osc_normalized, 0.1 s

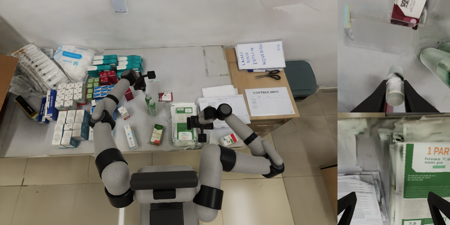R 314 -179 146, 1 1 -100, 1 100 1, 89. L 586 136 133, 7 -25 -97, -97 -25 0, 22. Camera -41 -17 1161, 40 0 -91, -2 -100 -1

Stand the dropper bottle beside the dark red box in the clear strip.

[0.000, 0.000, 0.000, 0.000, 0.000, 0.000, -0.98, 0.020, 0.054, -0.051, 0.000, -0.004, 0.008, 0.61]
